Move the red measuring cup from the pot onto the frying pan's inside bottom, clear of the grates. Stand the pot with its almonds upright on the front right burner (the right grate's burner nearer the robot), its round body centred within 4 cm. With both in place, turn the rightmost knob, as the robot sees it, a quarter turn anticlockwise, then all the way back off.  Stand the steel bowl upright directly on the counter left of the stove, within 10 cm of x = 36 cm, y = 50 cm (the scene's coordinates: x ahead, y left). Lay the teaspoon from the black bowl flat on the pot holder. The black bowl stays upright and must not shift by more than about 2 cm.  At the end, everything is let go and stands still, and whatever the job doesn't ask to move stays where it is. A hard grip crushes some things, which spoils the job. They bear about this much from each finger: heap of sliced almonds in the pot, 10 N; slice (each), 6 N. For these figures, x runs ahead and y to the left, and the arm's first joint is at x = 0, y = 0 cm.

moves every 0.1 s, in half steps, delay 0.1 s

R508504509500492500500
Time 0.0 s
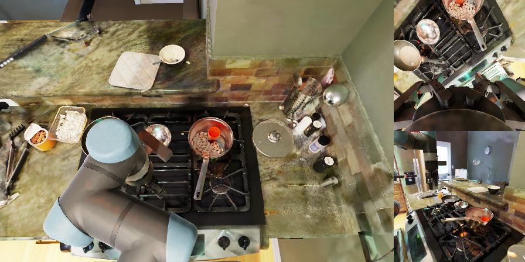C562 R465657289499600500578501437085

R515506519500484500500
R536516541501462497492
R551522560501448497492
R572530582501428494484
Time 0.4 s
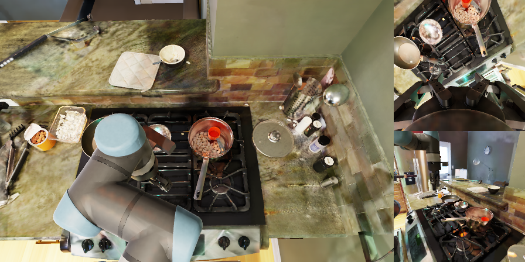C562 R469659294499600501587501450081

R580534594501418494491
R586536599501410494483
R586538599501410494491
R586536599501412494483
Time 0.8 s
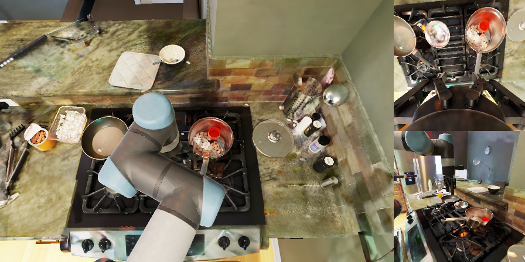C562 R483665311502600502600498500064

R587538601501410494491
R587538601501410494483
R586542599501410494491
R586552599501412494482
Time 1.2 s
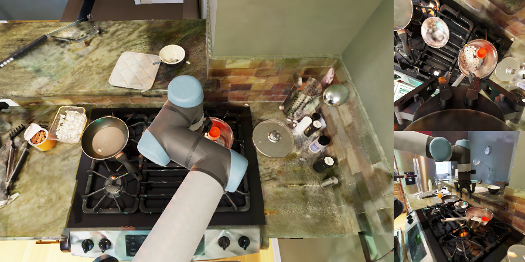C562 R499672330504600505584494554047

R587562601500412496489
R570576583501430497484
R554582565501446497492
R526570533500474500492
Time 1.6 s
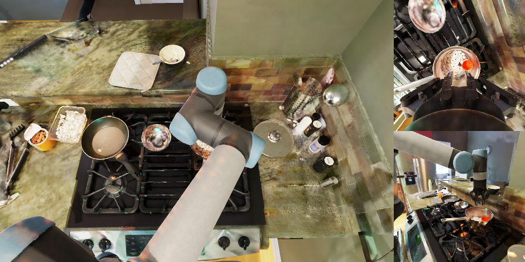C562 R513683347504600508546492588029

R513554516500488500500
R502528499
R501514497
R501504497
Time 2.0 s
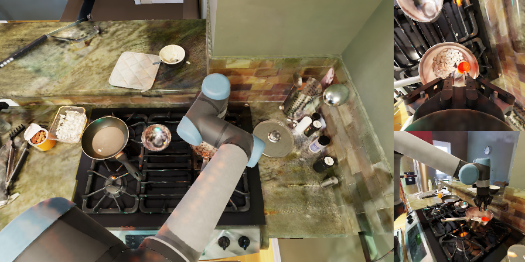C562 R516691350503600509539491592024

R499504498
R499504498
R499504498
R499504498
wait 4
R502514499
R502526499
R502558503
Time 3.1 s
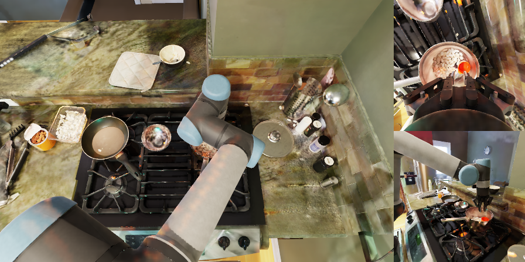C562 R516693350503600508539491592024

R503580505499498498500
R503586505
R502576503
R500556504
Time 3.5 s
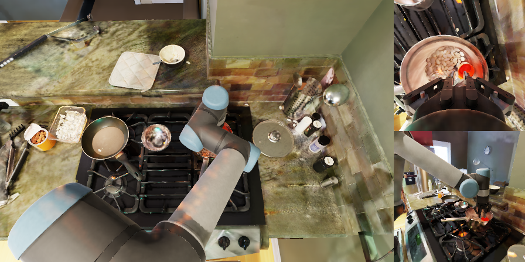C562 R517706350504600508538491592024

R500544504
R499520503
R498508501
hold
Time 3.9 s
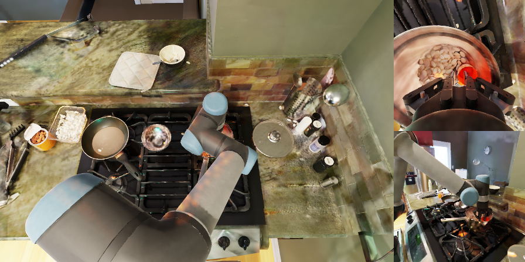C562 R517713351503600508538492592024

hold
R498500501500498500476
R498500501500498500476
R498500501500500500477
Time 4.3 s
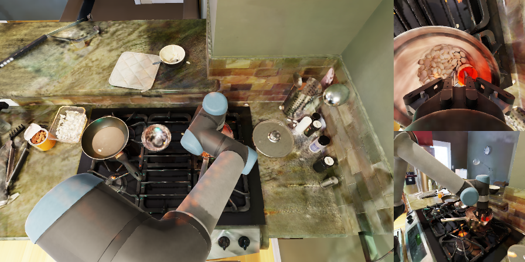C562 R517713351503600508538492592015

R498498501500500500492
R500498500500500500495
R500498500500500500495
R501498502500500500495
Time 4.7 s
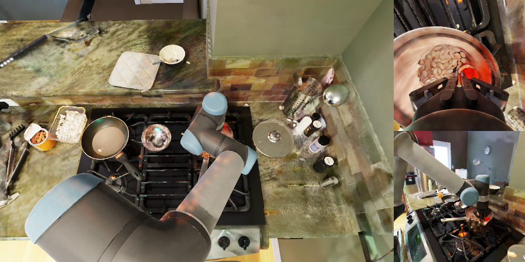C562 R517713351503600508538492592005

hold
hold
hold
hold
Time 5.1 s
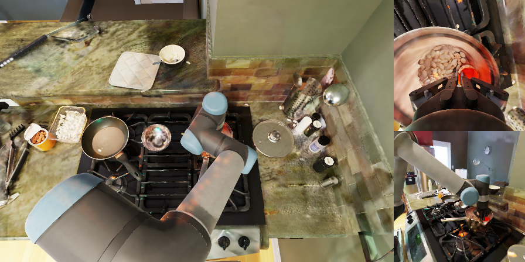C562 R517713351503600508538492592005

R499486498
R499472498
R497432495
R498402494
R489372490502502499495
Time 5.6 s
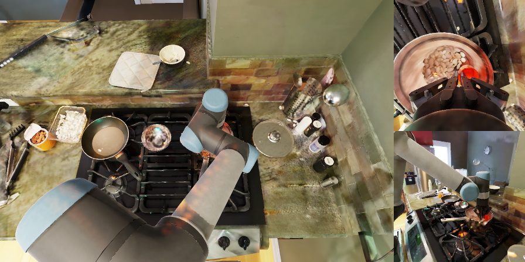C562 R516706350503600507538492592005

R483364492
R452386493500510500495
R428416496500516500495
R386462500500526500495
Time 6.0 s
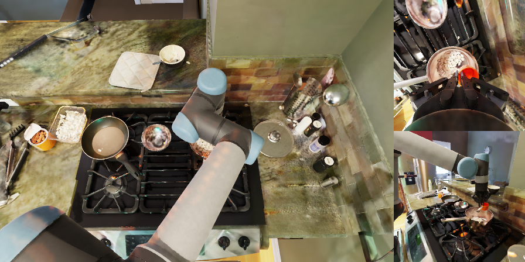C562 R511684349503600507541492591005

R362486504501530502495
R344504506499534503495
R341508505498534501495
R341510505498536501495
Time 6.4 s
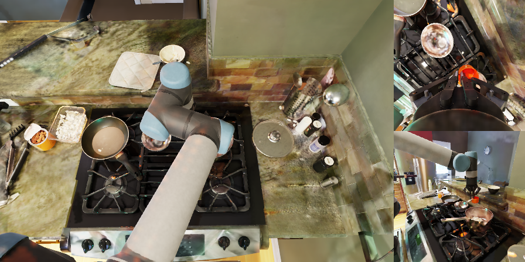C562 R486681350504600506558493581005

R340512503498534501495
R343514504498536501495
R341514505498534501495
R341514505498536501495
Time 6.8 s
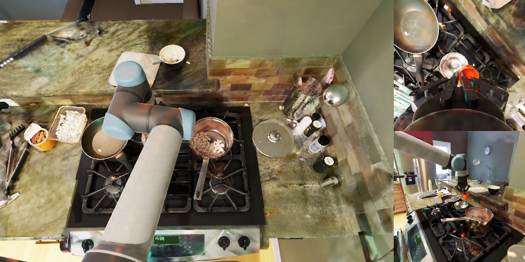C562 R457683350504600505575494566005

R341512505498534501495
R341514505498534501495
R342514507498534501495
R347526506498534501495
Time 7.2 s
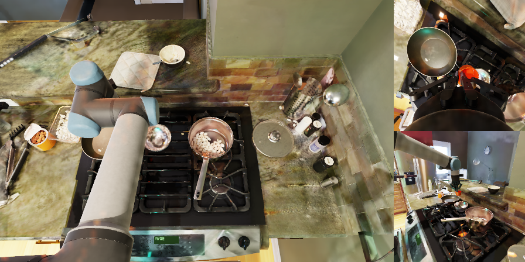C562 R427685351504600503587495548005

R351538506498534501495
R388560504498524501495
R418572503500518500495
R463566502500508500495
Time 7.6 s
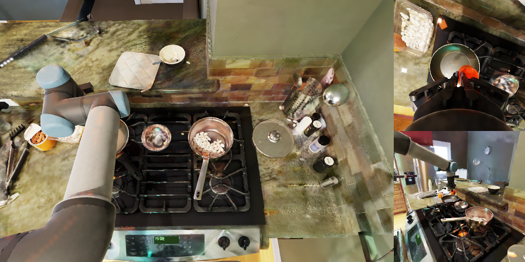C562 R403693352504600501595496531005

R483552499
R499528498
R500516500
R500506500
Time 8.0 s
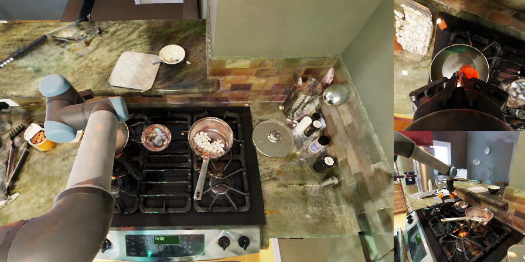C562 R400701353504600501596496529005

R500504500
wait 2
R500516500
R498528501
R498544501
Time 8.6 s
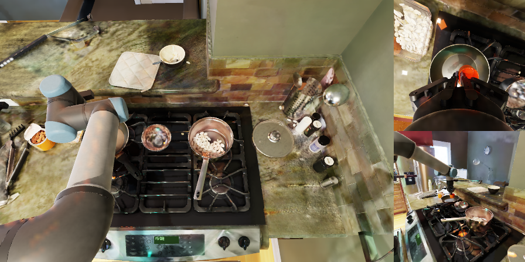C562 R400702353504600501596496529005

R497550502
R497548499
R496542500
R497524499
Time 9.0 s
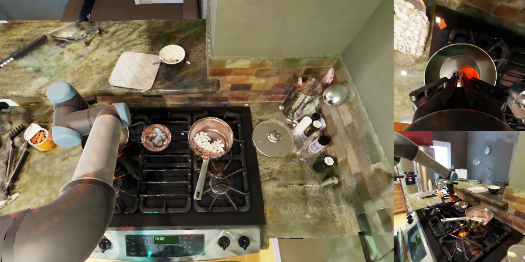C562 R399710353504600501596496529005

R499512498
hold
hold
hold
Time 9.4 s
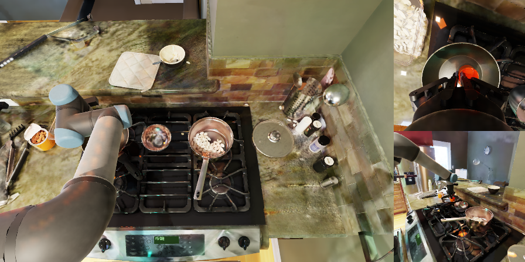C562 R399713353504600501596496529005

hold
R500500500500500500517
R500500500500500500517
R500498500500500500517
R500498500500500500506
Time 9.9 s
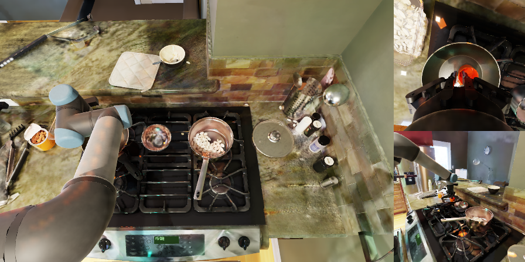C562 R399713353504600501596496529019

hold
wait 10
R498486501
R497472499
R497434499
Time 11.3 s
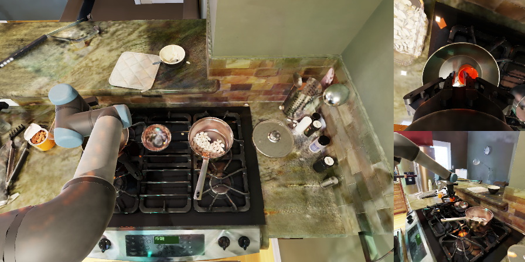C562 R399711353504600501596496529022

R497408499
R508372509504508500500
R518360517507514500500
R546358537514532500505
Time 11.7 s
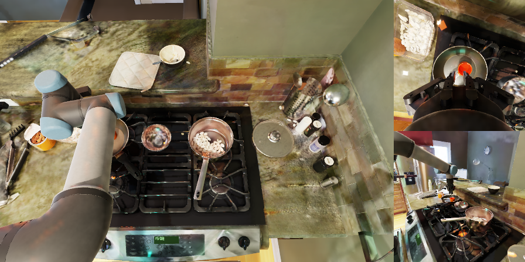C562 R400693354504600502596495526022

R565370553519542500505
R592394572525556498509
R603410581529562498500
R613424589529566498508
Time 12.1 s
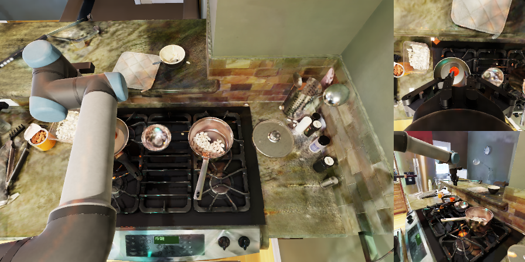C562 R412671364507599513600493498029

R614428591529564498500
R614438598526556500507
R612448604523550499500
R609464613516538499505
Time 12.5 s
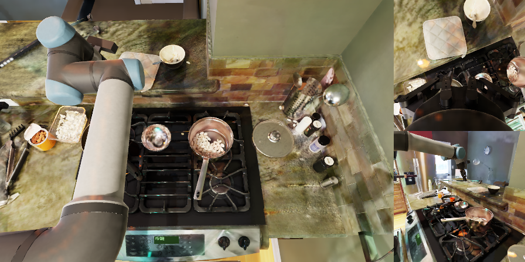C562 R431657380515595527592497460037

R605474618513530499500
R591490610506516498500
R578498602503510501500
R554506572
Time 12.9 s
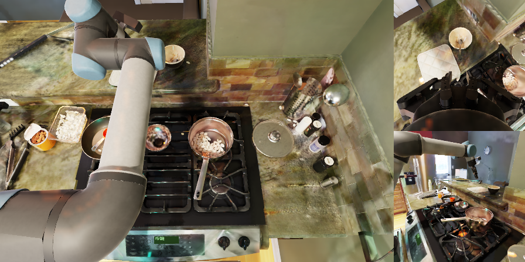C562 R449652401521593531584500445040

R537510550
R517510520
R511510510
R506508501
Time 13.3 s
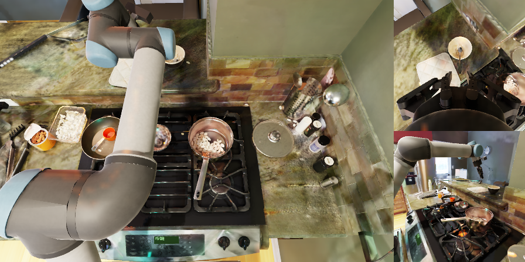C562 R454652409521593531583501444040

R506508501
R503506501
R501504502
hold
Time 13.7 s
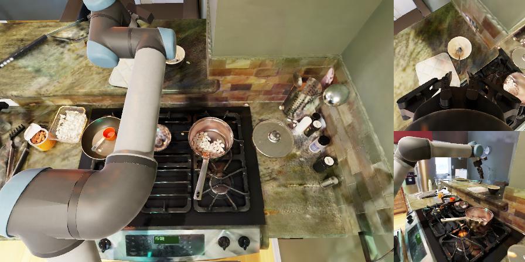C562 R455652409521593531583500444040

hold
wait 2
R502510503
R507520507
R513544516
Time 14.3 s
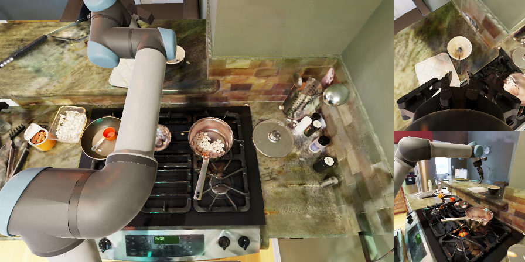C562 R455653409521593531583500444040

R517558522500502500500
R515566523
R514560522
R510548515
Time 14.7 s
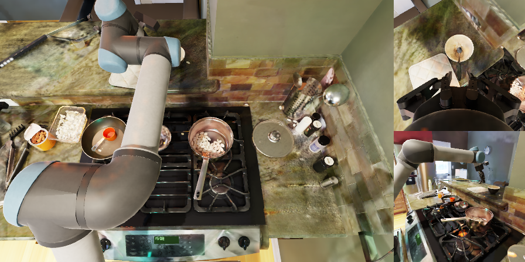C562 R458663413521593531582500443040

R509538511
R505520504
R501510502
hold
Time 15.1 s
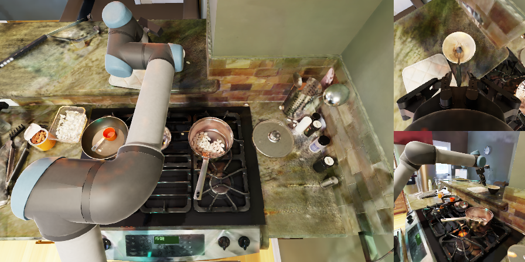C562 R459669415521593531582500443040

hold
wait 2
R500500500500500500460
R500500500500500500460
R500500500500500500461
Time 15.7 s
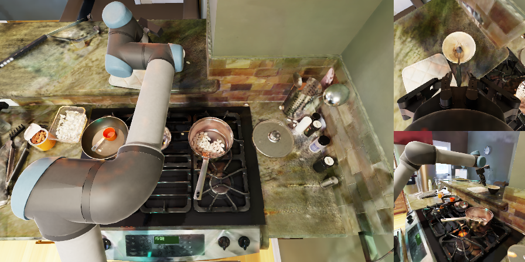C562 R459669415521593531582500443031

R500500500500500500476
R500500500500500500490
R500500500500500500490
R500500500500500500490
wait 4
R496488493507500496490
R491476489511500491490
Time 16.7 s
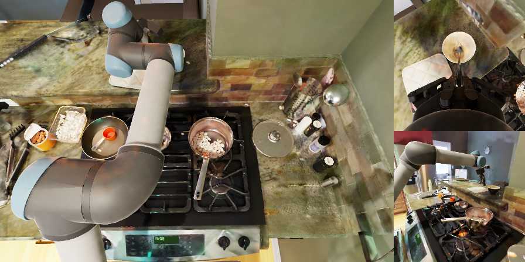C562 R459669415521593531582500443010

R481446474524500482490
R473422465534500475490
R457426466540500474490
R445448478539500475490
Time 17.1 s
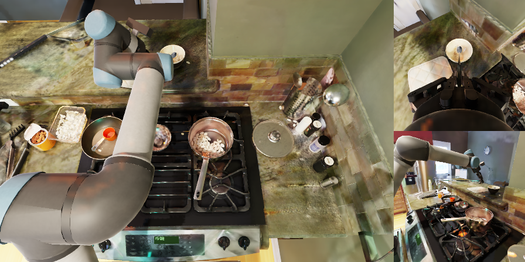C562 R456660411531584545582500443010

R419494500534500478490
R401524512529500479490
R378554524529500479490
R372564526531500478490
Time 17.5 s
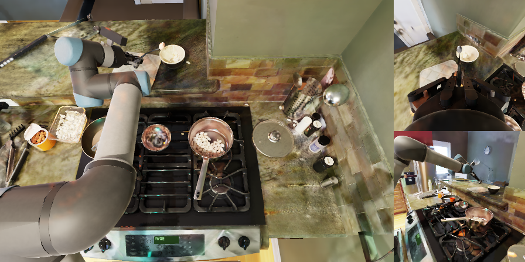C562 R441660411542567561582500443010

R391572523527500483490
R418574517520500487490
R460574509510500493490
R483576504
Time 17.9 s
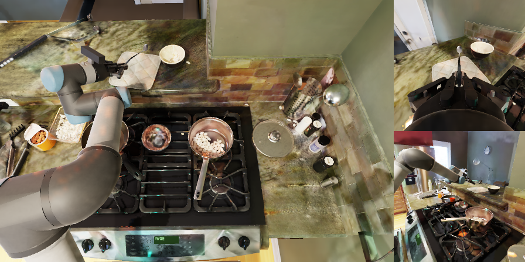C562 R423674415548553570582500443010

R500558500
R500542500
R500518500
R500508500
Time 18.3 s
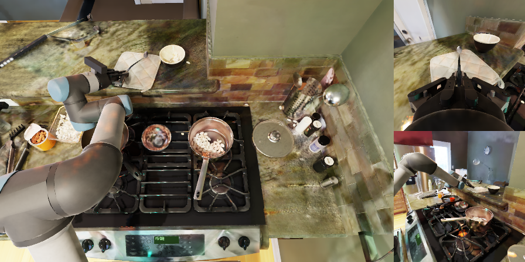C562 R421684415549551570582500443010

hold
hold
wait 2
R500498500500500500518
R500498500500500500518
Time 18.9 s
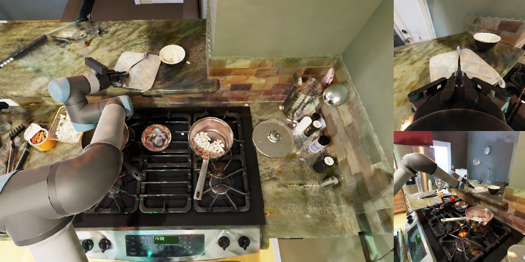C562 R422685415549551570582500443010

R500498500500500500518
R500498500500500500509
hold
hold
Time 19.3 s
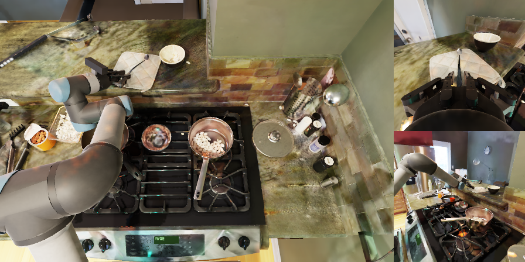C562 R422685415549552570582500443028

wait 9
R497486495
R491476489
R484444472
R480424458499502503500
R501422440495502508500
